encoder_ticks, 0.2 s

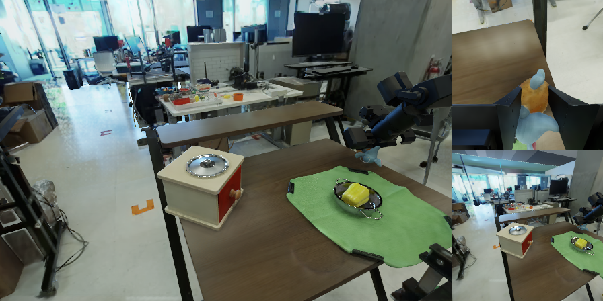R joints -14 155 117 -15 -1 -1, 613 -146 52, 58 -13 -80, -22 -98 0, 28. Camera 192 457 372, 83 -30 -46, -35 -93 -3
1893,3817,3376,1877,2040,2039,28

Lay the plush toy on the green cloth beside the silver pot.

1894,3786,3345,1875,2040,2039,0
